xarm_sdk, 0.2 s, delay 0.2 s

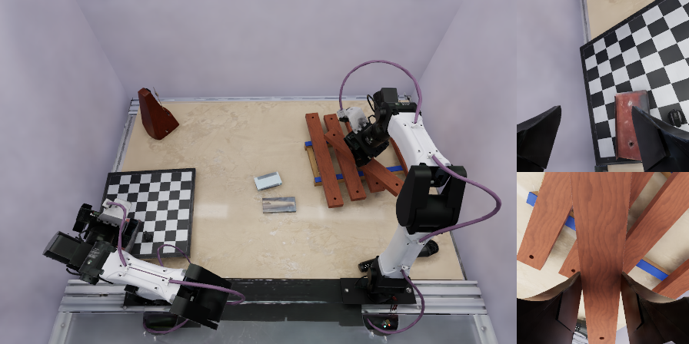R 372 -302 136, 25 21 -94, 66 -75 0, 46. L 176 441 154, 92 10 -39, -13 -84 -53, 86. Camera -159 -1 963, 51 2 -86, 0 -100 -3
right.set_servo_cartesian([371.6, -301.5, 136.0, 179.8, -19.1, 41.1])
right.set_gripper_position(449)
left.set_servo_cartesian([176.2, 441.4, 154.3, -126.2, -48.8, -54.7])
left.set_gripper_position(840)

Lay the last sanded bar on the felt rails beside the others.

right.set_servo_cartesian([446.9, -385.1, 131.3, 179.2, -20.9, 15.5])
right.set_gripper_position(12)
left.set_servo_cartesian([176.6, 441.0, 154.3, -126.2, -48.8, -54.7])
left.set_gripper_position(850)
